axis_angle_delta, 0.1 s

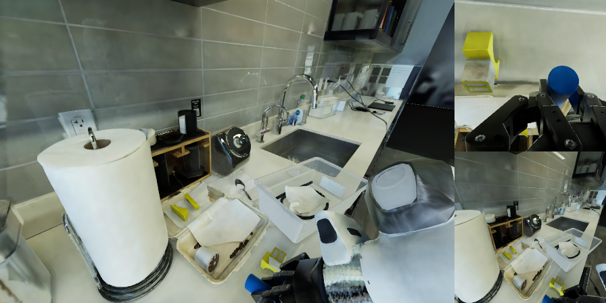R 337 346 73, 56 15 -82, -25 97 1, 28. Camera 235 512 453, 72 -52 -46, -58 -82 3

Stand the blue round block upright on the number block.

position: 0.7 -1.8 2.4; rotation: -0.29 0.96 0.05 13.8; gripper: 0.0
